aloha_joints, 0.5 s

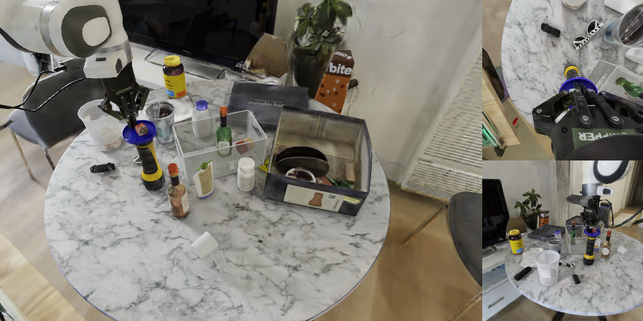R joints 40 8 -22 -131 -1 139 115, 502 147 221, -1 -5 -100, 99 -14 -1, 6. Camera 133 -467 742, 58 41 -70, 60 -80 2
[0.690, 0.136, -0.391, -2.286, -0.009, 2.420, 2.009, 0.07]

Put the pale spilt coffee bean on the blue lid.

[0.684, 0.140, -0.388, -2.275, -0.010, 2.412, 2.010, 0.00]
